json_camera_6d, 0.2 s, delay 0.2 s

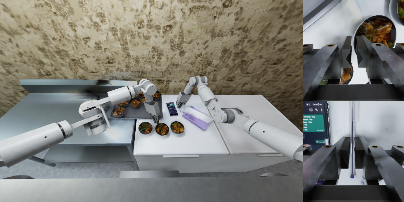R 269 51 1005, -4 55 84, 99 -9 11, 7. L 38 162 804, 23 75 62, 78 24 -58, 7. Base. Camera 783, 1 -68 -73
{"right": {"position": [0.269, 0.051, 1.005], "rotation": [-0.135, -0.832, 0.538, 0.990, -0.089, 0.111], "gripper": 0.007}, "left": {"position": [0.038, 0.162, 0.804], "rotation": [0.588, -0.613, 0.527, 0.776, 0.244, -0.582], "gripper": 0.007}, "base": [0.000, 0.000, 0.000]}

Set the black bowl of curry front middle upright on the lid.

{"right": {"position": [0.269, 0.051, 1.005], "rotation": [-0.135, -0.832, 0.538, 0.990, -0.089, 0.111], "gripper": 0.000}, "left": {"position": [0.020, 0.134, 0.793], "rotation": [0.655, -0.618, 0.434, 0.709, 0.304, -0.637], "gripper": 0.017}, "base": [0.000, 0.000, 0.000]}
